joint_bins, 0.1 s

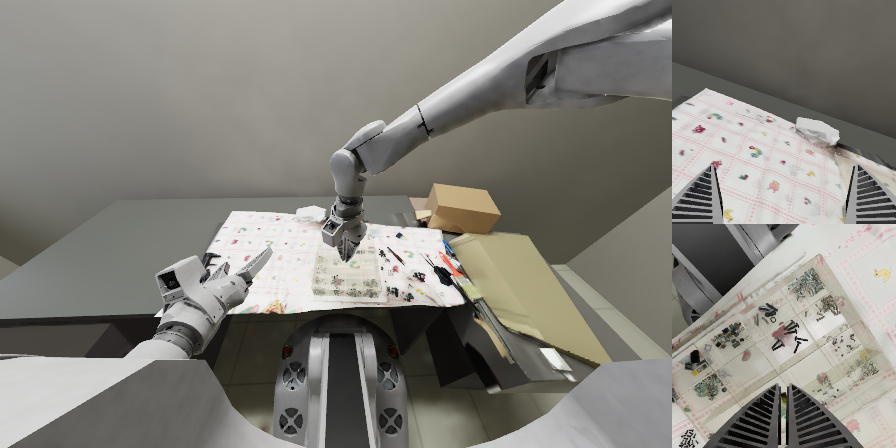R joints 43 -16 -129 -106 29 -19 53, 290 -10 90, 1 -1 -100, 59 81 0, 5. L joints 142 -18 -9 -167 -17 31 -11, 209 261 189, 92 1 -38, 14 -94 32, 119. Base. Camera -108 26 597, 75 0 -66, 0 -100 1

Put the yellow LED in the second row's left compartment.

124 132 128 138 120 143 130 7 128 128 128 128 128 128 128 253 128 128 128
